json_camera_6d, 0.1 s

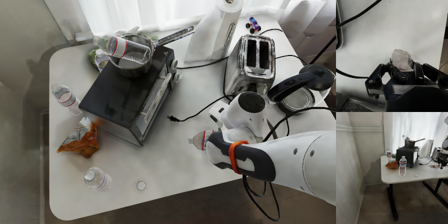R 212 113 862, -1 41 91, 1 91 -41, 59. Camera 856, 0 -41 -91
{"arm": {"position": [0.212, 0.113, 0.862], "rotation": [1.000, -0.007, 0.011, 0.011, 0.914, -0.406], "gripper": 0.059}}

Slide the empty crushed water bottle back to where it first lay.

{"arm": {"position": [0.213, 0.123, 0.857], "rotation": [0.978, 0.191, -0.087, -0.210, 0.892, -0.399], "gripper": 0.019}}
